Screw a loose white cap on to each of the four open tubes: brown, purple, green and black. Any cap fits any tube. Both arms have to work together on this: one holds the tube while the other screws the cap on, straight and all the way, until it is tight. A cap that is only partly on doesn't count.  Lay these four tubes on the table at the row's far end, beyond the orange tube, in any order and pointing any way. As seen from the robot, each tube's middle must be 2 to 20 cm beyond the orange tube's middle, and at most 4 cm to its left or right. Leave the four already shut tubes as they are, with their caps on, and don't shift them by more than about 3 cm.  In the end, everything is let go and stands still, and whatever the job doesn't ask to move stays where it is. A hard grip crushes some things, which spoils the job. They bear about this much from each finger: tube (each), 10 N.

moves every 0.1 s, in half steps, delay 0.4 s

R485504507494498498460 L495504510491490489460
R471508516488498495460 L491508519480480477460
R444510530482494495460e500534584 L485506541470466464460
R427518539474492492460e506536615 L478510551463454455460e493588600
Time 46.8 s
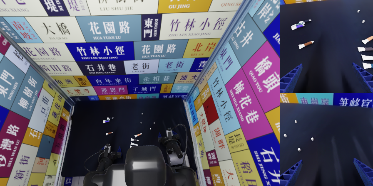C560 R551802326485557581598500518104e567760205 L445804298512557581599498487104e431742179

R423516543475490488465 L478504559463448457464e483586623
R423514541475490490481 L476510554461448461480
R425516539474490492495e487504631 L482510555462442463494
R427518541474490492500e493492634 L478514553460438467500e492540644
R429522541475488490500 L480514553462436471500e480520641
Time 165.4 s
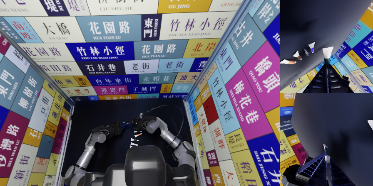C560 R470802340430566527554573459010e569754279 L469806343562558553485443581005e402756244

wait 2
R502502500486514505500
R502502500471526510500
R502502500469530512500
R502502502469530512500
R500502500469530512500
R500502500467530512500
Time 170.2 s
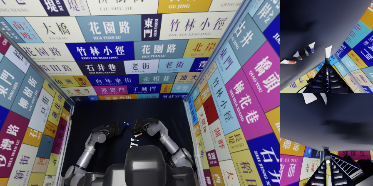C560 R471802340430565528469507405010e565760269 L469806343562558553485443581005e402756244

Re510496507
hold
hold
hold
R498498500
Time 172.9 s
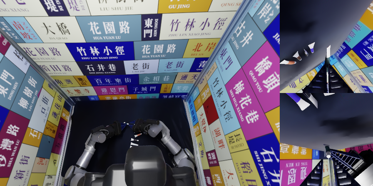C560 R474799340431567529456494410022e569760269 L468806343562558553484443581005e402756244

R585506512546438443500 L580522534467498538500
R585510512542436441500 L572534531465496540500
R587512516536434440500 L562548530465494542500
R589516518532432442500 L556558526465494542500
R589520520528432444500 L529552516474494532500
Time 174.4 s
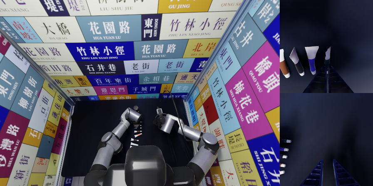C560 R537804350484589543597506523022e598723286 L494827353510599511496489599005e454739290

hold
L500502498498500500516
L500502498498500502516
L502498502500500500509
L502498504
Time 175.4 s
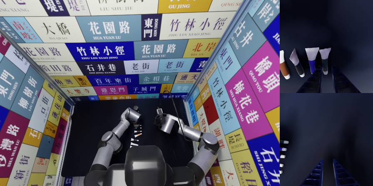C560 R537805350485589544597505523022e598723286 L494828353509599510496490599021e454738291

L494476498
L490456495
L467434488504500500500
L445418478506502500500
L418428472510502501500e375508479
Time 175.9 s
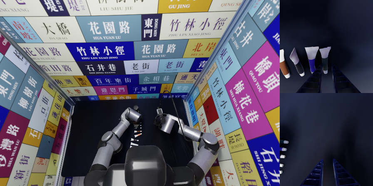C560 R537805350485589544597505523022e598723286 L494826353509599510496490599021e452738291

L410442468512502499500e374506467
L396464461512502503500
L398474463512502501500
L394486463512502501500
L392492463512500501500
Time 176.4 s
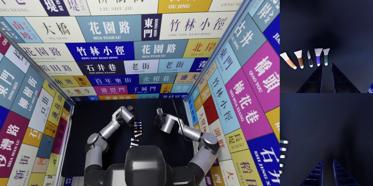C560 R537805350485589544597505523022e598723286 L480809349509598516495485599021e429740288

L420498468508500499500
L445500478e461504451
L475502488e486508475
L490502495
hold
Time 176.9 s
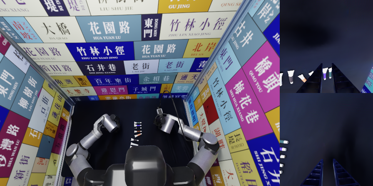C560 R537805350485589544597505523022e598723286 L452804340508596526496474596021e403740273

hold
hold
hold
hold
hold
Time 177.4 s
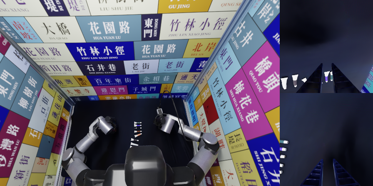C560 R537805350485589544597505523022e598723286 L447804338509596527496473596021e398740268

hold
hold
hold
hold
hold
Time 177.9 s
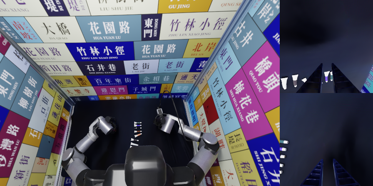C560 R537805350485589544597505523022e598723286 L447804338509596527496473596021e398740268

hold
hold
hold
hold
hold
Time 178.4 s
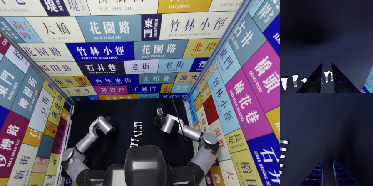C560 R537805350485589544597505523022e598723286 L447804338509596527496473596021e398740268

done
